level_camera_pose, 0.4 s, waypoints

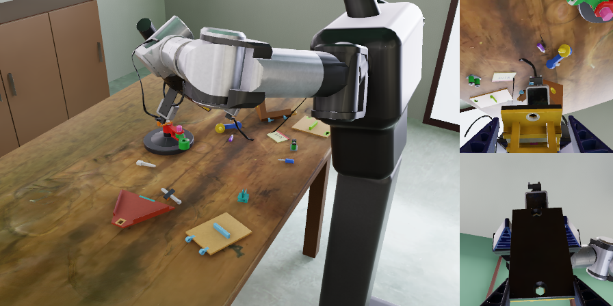R -26 537 1233, -56 -14 -81, 78 23 -58, 48. L -74 548 1177, 22 79 58, -77 -22 59, 56. Camera 788, 0 51 86, 100 0 0
R493634558444486419578523442048 L481637544522579558423478559056

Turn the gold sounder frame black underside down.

R493634558444486419578523442004 L482638545522579558423478560053
